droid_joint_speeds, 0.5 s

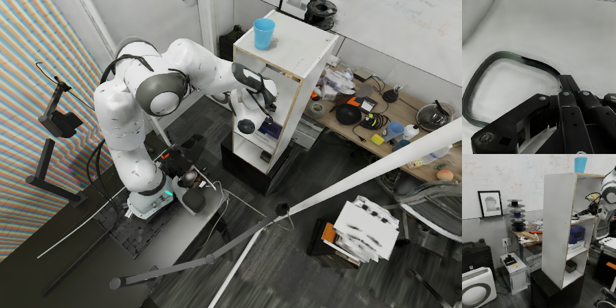R joints -18 15 0 -128 120 146 37, 645 -136 19, 84 25 -48, 27 -96 -2, 3. Camera -24 -474 849, 35 30 -89, 65 -76 0

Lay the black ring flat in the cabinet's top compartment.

[0.00, 0.00, 0.00, 0.00, 0.00, 0.00, 0.00, 1.00]
